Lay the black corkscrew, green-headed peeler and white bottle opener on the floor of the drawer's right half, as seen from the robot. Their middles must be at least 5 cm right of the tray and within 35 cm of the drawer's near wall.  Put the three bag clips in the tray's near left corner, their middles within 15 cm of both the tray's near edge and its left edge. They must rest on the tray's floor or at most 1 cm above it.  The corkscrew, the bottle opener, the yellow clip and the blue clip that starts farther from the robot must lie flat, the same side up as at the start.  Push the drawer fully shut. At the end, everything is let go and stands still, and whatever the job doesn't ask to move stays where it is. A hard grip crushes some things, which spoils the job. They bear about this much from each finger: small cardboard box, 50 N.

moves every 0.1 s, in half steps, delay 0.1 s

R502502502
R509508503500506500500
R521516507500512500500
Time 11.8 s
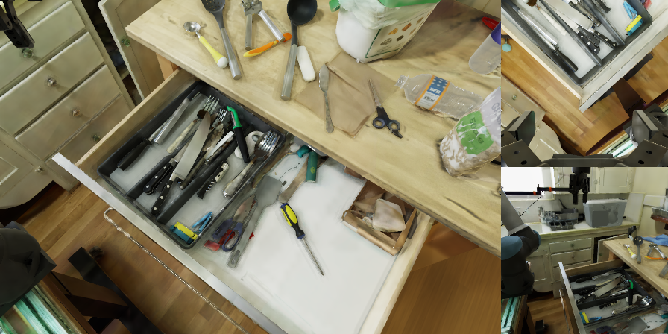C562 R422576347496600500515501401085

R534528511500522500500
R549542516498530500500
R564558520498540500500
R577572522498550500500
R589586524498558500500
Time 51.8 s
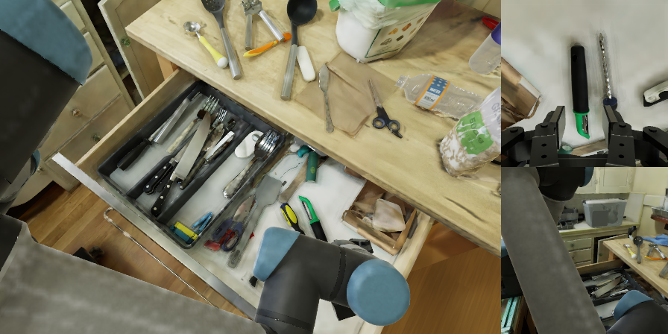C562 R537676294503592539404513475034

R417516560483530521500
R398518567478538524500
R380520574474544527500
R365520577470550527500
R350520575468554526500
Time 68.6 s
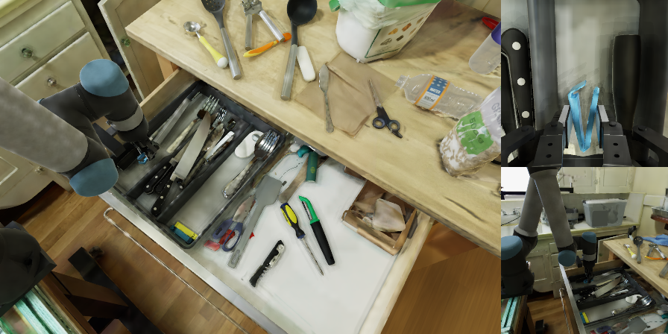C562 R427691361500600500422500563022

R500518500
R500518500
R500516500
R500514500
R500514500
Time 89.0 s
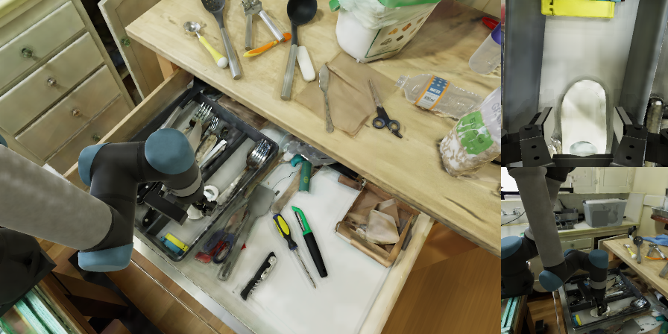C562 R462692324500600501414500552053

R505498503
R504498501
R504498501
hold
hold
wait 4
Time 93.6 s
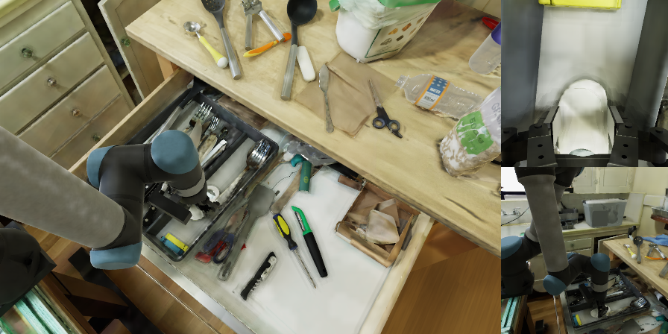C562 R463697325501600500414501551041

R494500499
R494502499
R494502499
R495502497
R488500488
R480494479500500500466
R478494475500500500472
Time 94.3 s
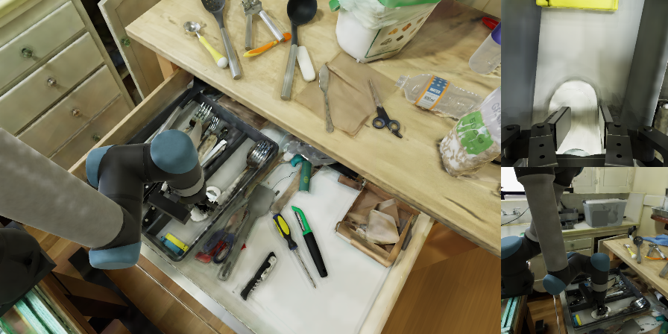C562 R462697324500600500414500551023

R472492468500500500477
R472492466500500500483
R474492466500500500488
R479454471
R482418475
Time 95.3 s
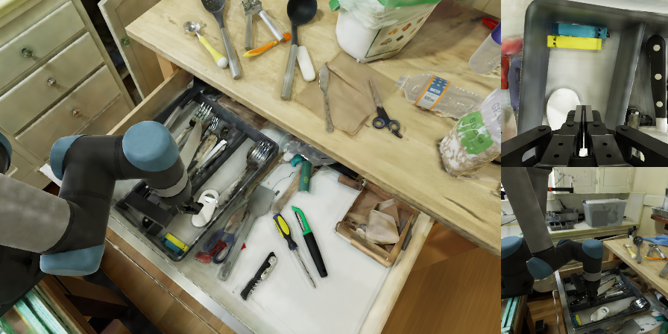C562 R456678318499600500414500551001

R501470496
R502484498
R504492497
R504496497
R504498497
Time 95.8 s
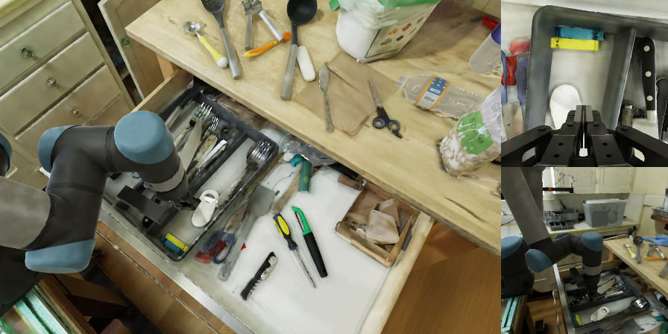C562 R456674318500600500414500551001

hold
hold
hold
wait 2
R505512503502498500499
R509524507502496500499
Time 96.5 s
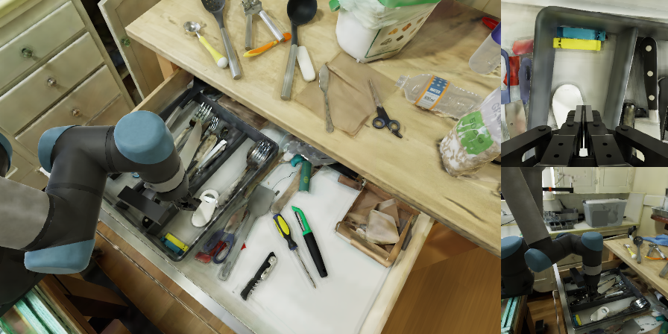C562 R457674318500600500414500551001

R513532508504494499499
R518538509504492499499
R520542511504492497499
R520540511504492497499
R520542511504492497499
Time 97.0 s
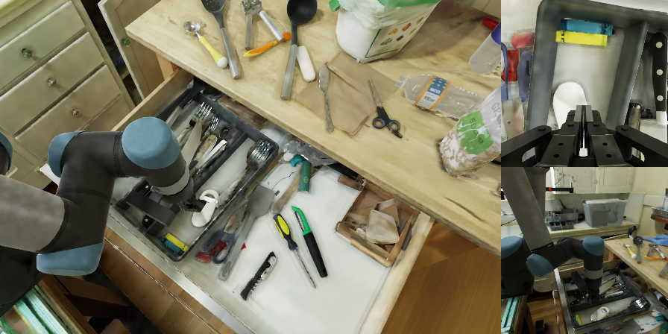C562 R459679319501600501412500548001

R520542513504492499499
R520542513506492499499
R518540513506492499499
R518538513506492499499
R516536512504492499499
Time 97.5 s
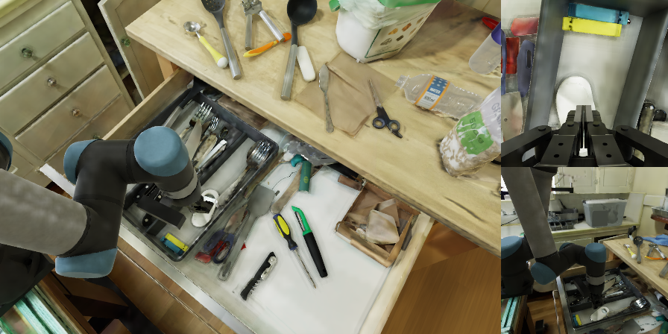C562 R462685320502600504410500545001

R514532510504492499499
R511530508502494500499
R510528509
R507526507502496500499
R507524507
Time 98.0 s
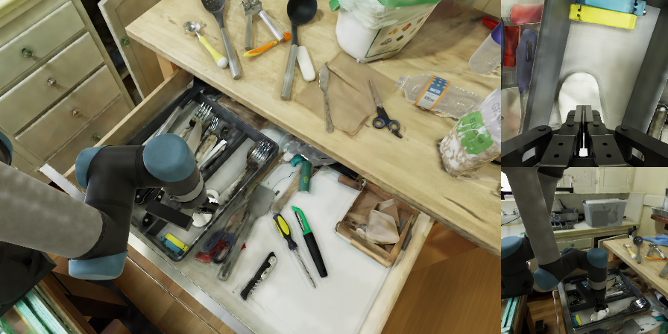C562 R465689321502600505409500542001

R505522507
R503520506
R503518506502498500499
R503518506
R501516506
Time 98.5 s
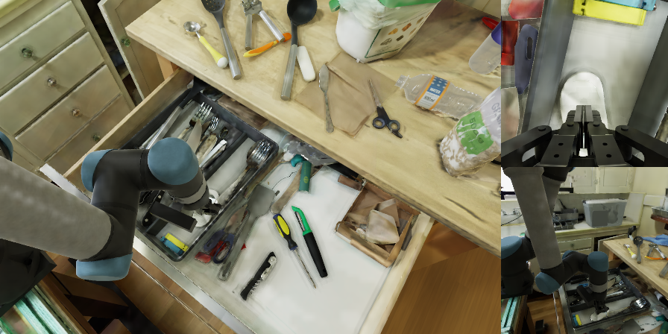C562 R466692321502600505409500541001

R501514506
R501514506502498500499
R501512506
R501510506
R501510504
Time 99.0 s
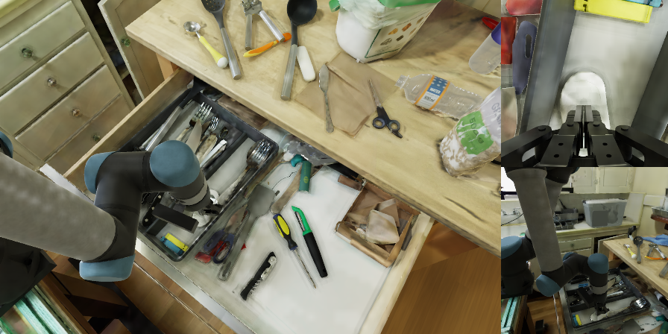C562 R466694322503600506409500541001

R501510504
R501510504
R501510504502498500499
R501510504
R501510504
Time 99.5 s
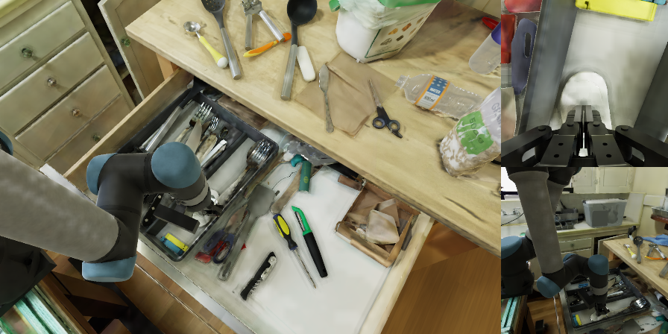C562 R466695322503600506408500540001

R501510504
R501508504
R501508504
R500506502
R498504502
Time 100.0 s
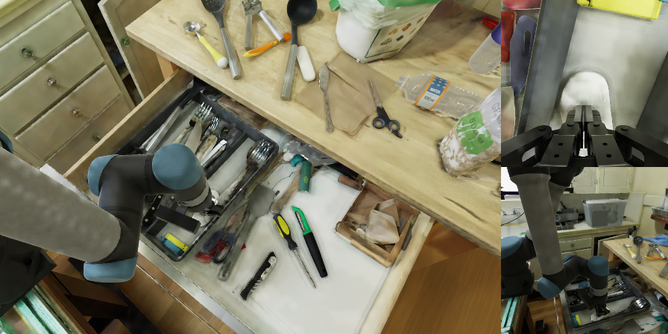C562 R467696322503600506408500540001

R498504502
R496504503
R496504503
R496504503
R496504503
R496504503
R490504500500506502499
R485504494500512502499
R480504491500516502499
R476504490500518502499
R474504490500520502499
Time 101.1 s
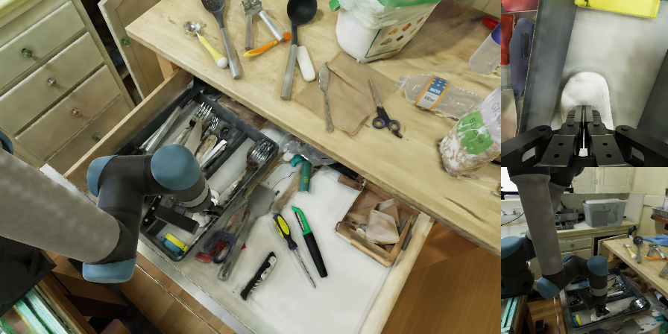C562 R466696321504600506410501544001

R472504490500520502499
R472504490500518502499
R472504490501516504499
R474504490501516504499
R474504492501514504499
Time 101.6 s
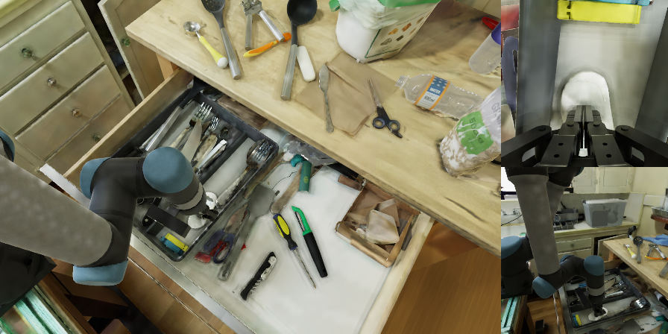C562 R464696320505600506415501552001

R477504494499512504499
R479504493499510504499
R479504495499510504499
R481504495500510502499
R481504495500510502499
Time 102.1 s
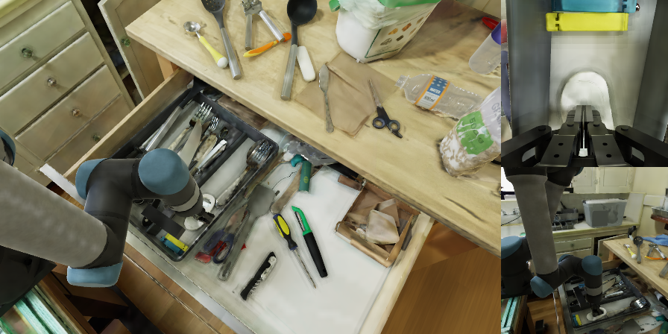C562 R463696319505600506418501557001

R481504495500508502499
R481504495501508504499
R481504495501508504499
R483504495501508504499
R483504497500508502499
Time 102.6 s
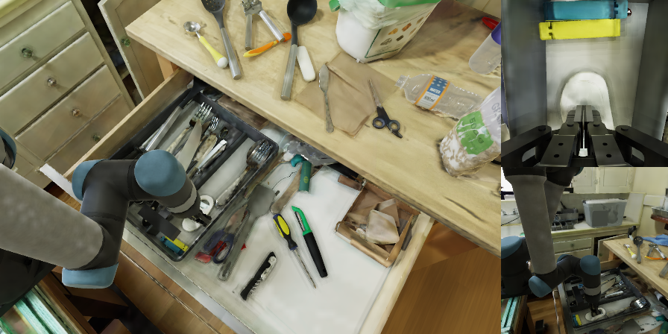C562 R461696318505600506420501560001

R483504497500508502499
R481504497500508502499
R481504497501508504499
R483504497501506504499
R486504498
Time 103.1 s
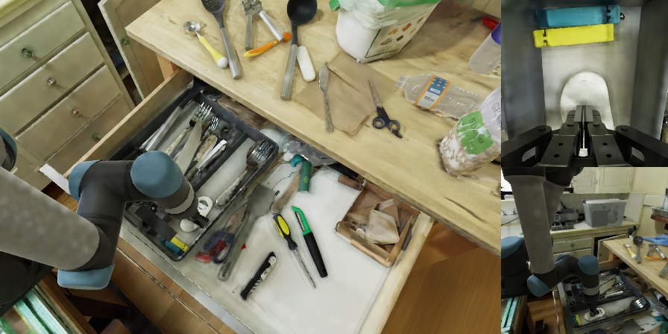C562 R460696318506600506423501563001

R488504498
R488504500
R490504500
R490504500
R490504500
R490504500
R490504500
R490488500497496505540
R490472500495490505540
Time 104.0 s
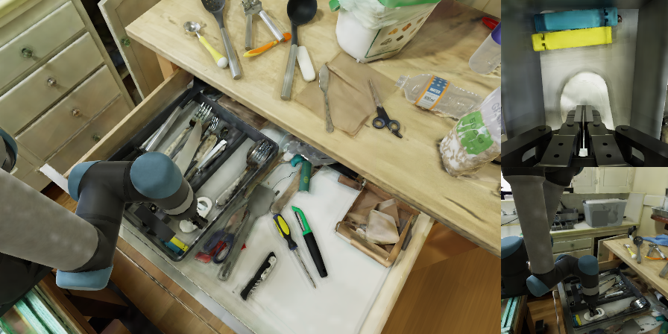C562 R460696317505600506423501564001

R492472499491480510540
R496474501487472510540
R498482500489474508540
R498490502493480505528
R498494502494488503514
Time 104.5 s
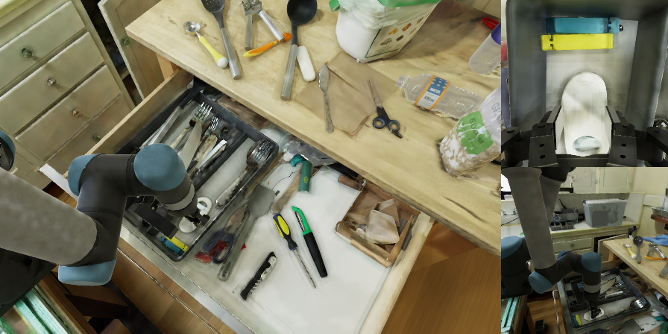C562 R459693317501600501417500556041

R498496502498494502510
R498498502498498502506
hold
hold
hold
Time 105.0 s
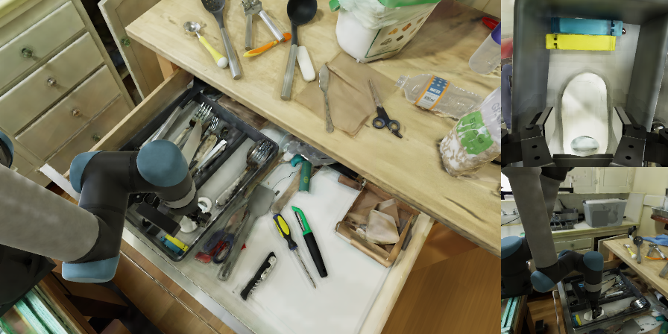C562 R459693317500600500415500553052

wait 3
R500504500
R500508500
R500512500
R500516500
R500518500
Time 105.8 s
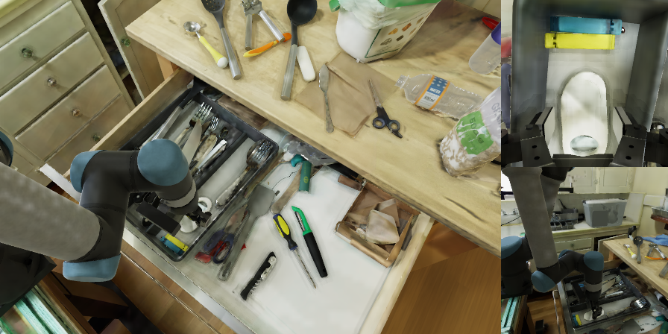C562 R459693317500600500416500554052

R500516500
R498516500
R498514500500502500500
R498514500
R498514500
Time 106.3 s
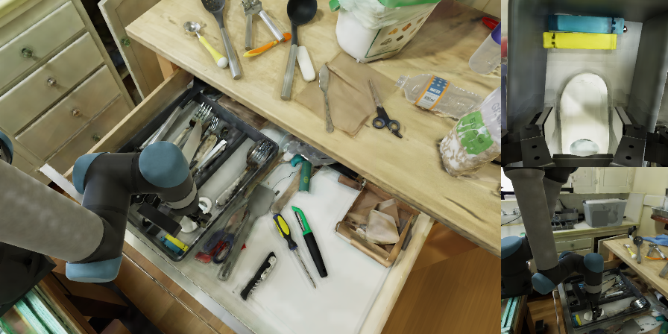C562 R459695317500600500416500554052

R498512500
R498512498
R498512498
R498512498
R498512498
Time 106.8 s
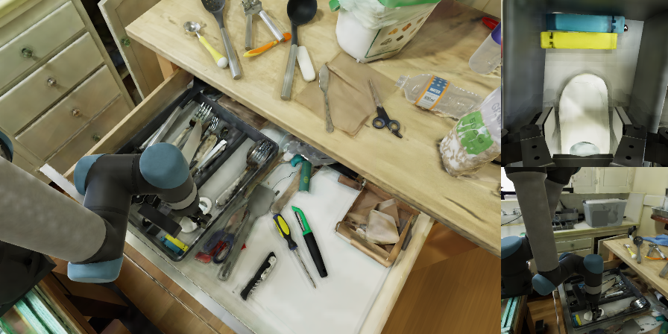C562 R459696317500600500416500554052

R498512498
R498512498
R498512498
R498510498
R500508498
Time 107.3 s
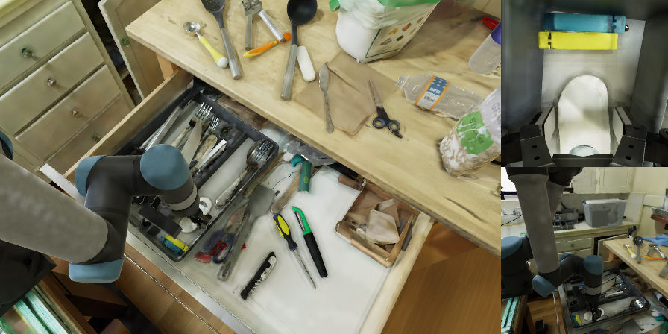C562 R459697317500600500416500554052

R500506498
R500506498
R500504500
hold
hold
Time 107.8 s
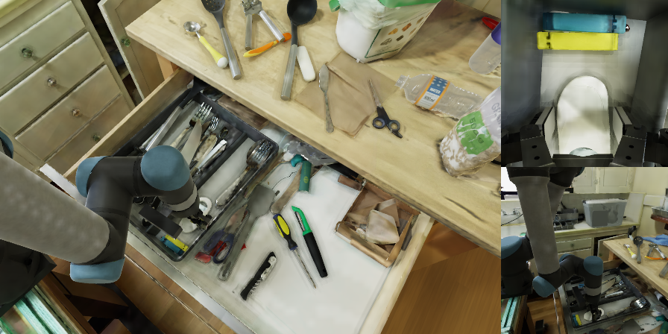C562 R459698317500600500416500554052

hold
hold
hold
R500500500500502500460
R500500500500502500460
R500500500500502500460
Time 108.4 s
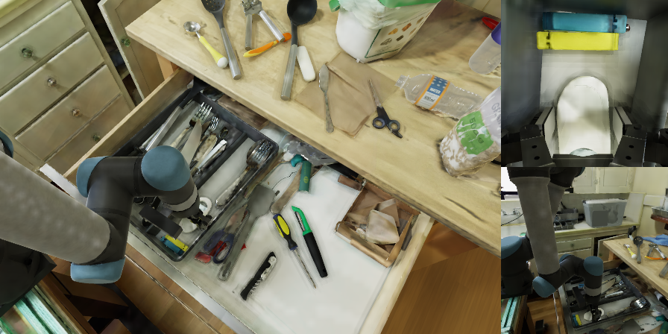C562 R459698317500600500416500555052

hold
R498498498500500500460
R498494498500500500460
R498496498500500500460
R498496500
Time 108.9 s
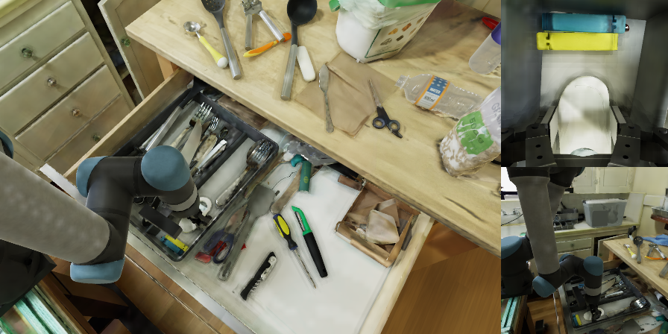C562 R459698317500600500417500555045

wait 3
R498452500
R498408500
R498366500
R498338500
R498368500
R498406500
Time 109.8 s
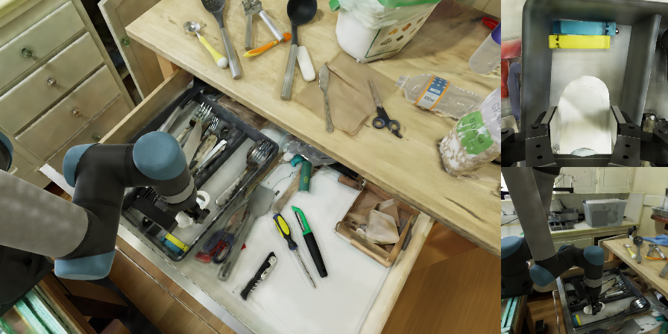C562 R459682317500600500417500555045

R498444500
R500472500
R500488500
hold
R502508500
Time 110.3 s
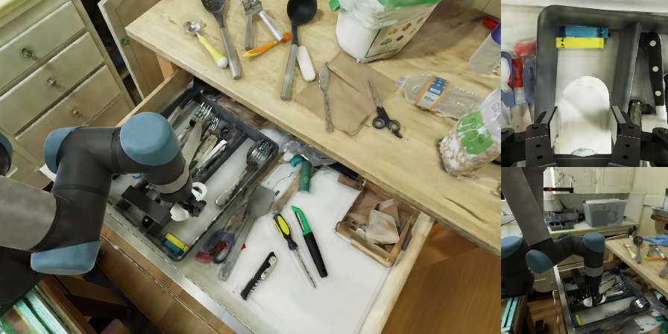C562 R459674317500600500416500555045

R502512500
R502512500
R500510500
R500508500
R498504500
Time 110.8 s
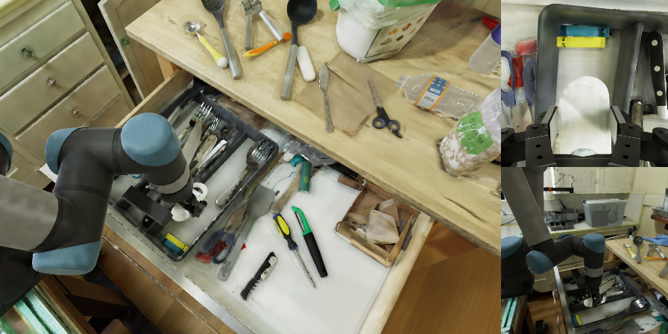C562 R459675317500600500416500555045

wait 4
R502498498
R510498496500496500490
R521498491500490500490
R536500486500482500490
R551502477500472500490
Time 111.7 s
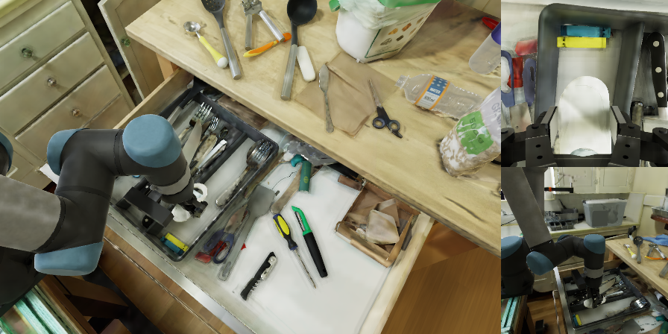C562 R460675317500600500415500553045

R566504471500464500490
R579508463500458500490
R592510455500450500490
R603512447500444500490
R612514439500440500490
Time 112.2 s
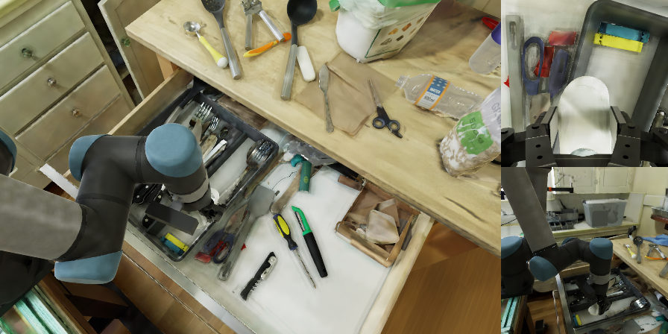C562 R470676312500600500406500534045

R616518430500434500490
R621520423500432500490
R622524415500428500490
R623526409500426500490
R622530403500424500490
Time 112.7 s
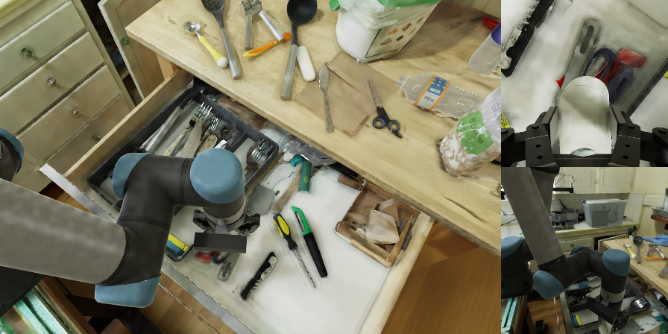C562 R488679301500600500400500500045

R621532397500424500490
R616536394500424500490
R612536391500424500490
R606538390500426500490
R598538391500428500490
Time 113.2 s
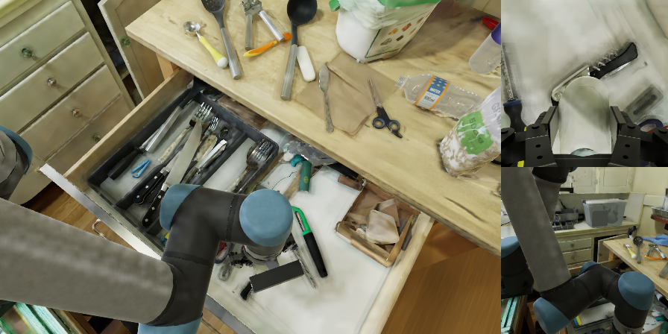C562 R505684286500600500408500461045

R590540392500432500490
R582538395500436500490
R573538401500442500490
R564534408500446500490
R554532420500454500490
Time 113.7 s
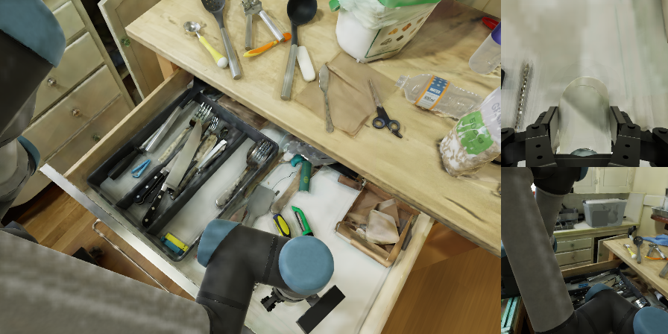C562 R518689271500600500426500433045

R544528432500460500490
R535522444500468500490
R526516459500478500490
R516512473500486500490
R509508482500492500490
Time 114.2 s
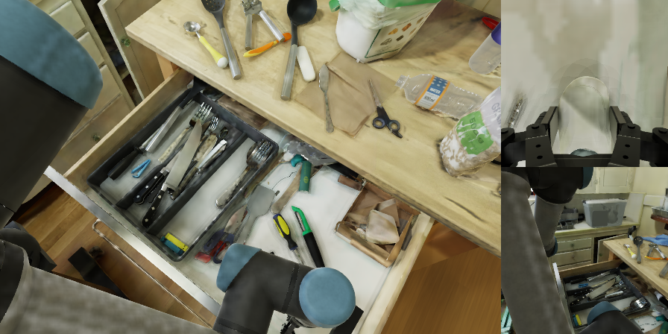C562 R523692263500600500439500421045

R504504489
R503504493
R503502495
R502502498
hold
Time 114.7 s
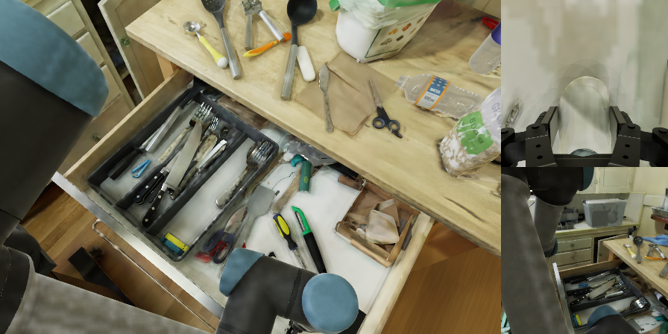C562 R524693262500600500441500420045

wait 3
R500504500
R500510500
R500514500
R500516500
R502514500
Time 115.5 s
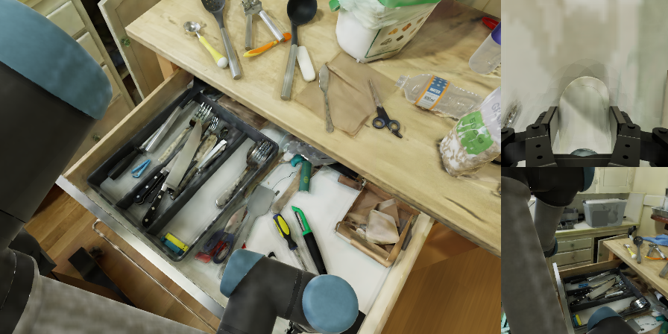C562 R524694262500600500441500420045

R502514500
R502512500
R502512500
R502510500
R502510500
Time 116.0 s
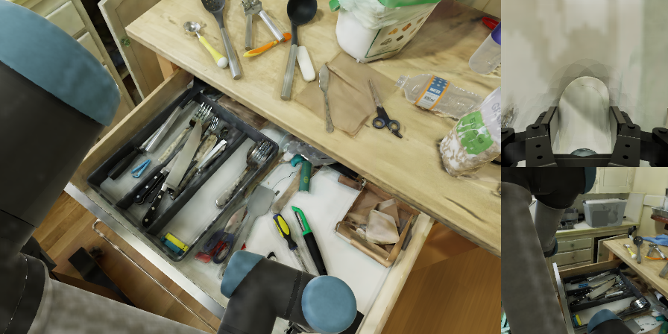C562 R524696262500600500441500420045

R502508500
R502508500
R502508500
R502508500
R502508500
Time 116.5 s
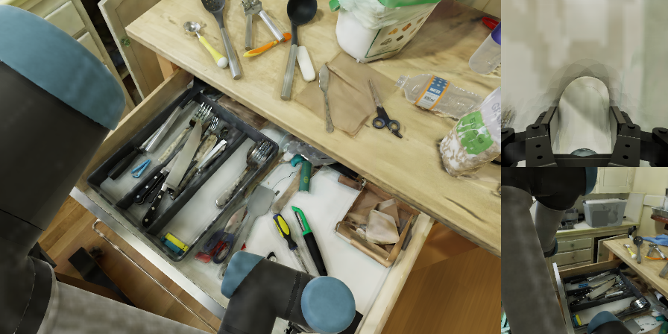C562 R524698262500600500441500420045

R502508500
R502508500
R502508500
R500508500
R500506500
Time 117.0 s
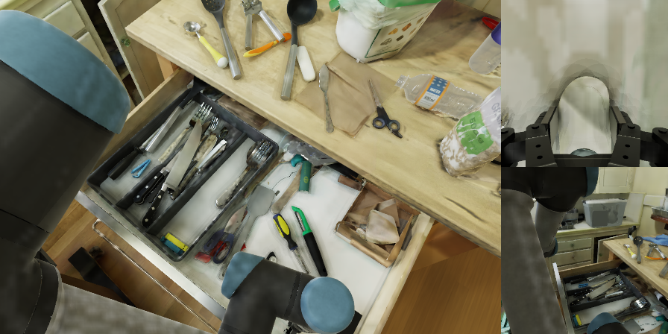C562 R524699262500600500441500420045

hold
hold
hold
hold
hold
R500500500500500500514
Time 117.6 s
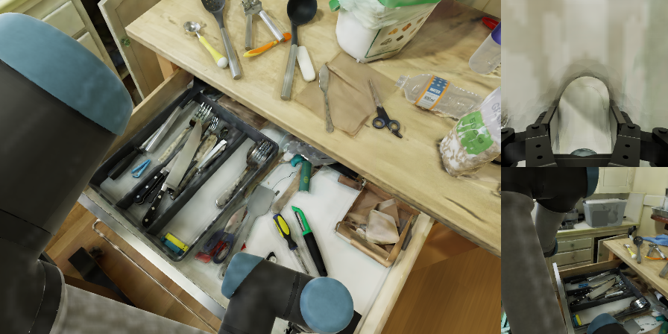C562 R524700262500600500440500420045

R500500500500500500509
R500500500500500500509
R500500500500500500509
R500500500500500500509
hold
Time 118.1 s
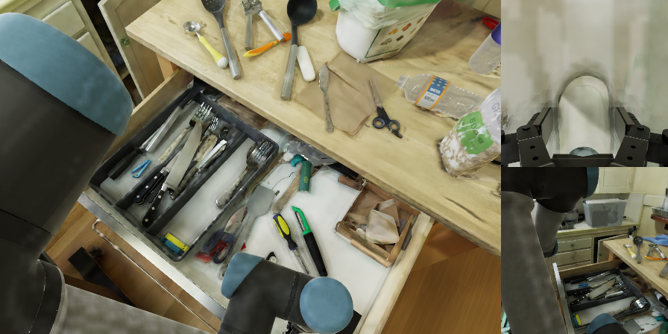C562 R524700262500600500440500420054

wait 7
R500454500
R500410500
R500366500
R500336500
R500364500
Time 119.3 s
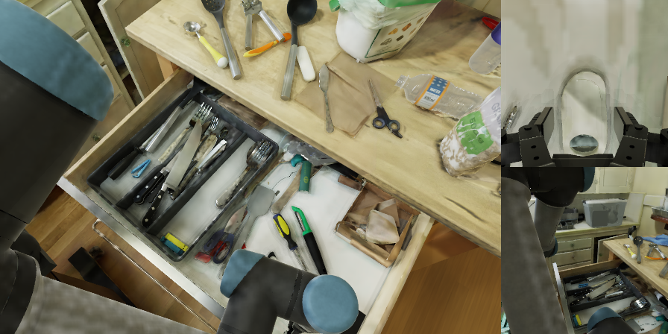C562 R524690262500600500440500420054

R500400500
R502438500
R502464500
R504482499
R504494499
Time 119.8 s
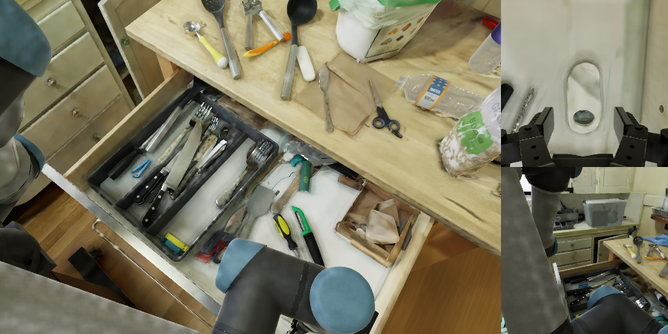C562 R523677262500600500440500420054

R504504499
R502508500
R500510500
R500510500
R498510500
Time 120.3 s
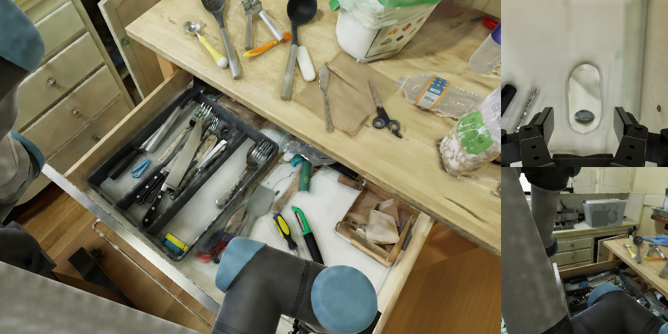C562 R524676261501600500440500420054

R498510500
R498508500
R498504500
hold
hold
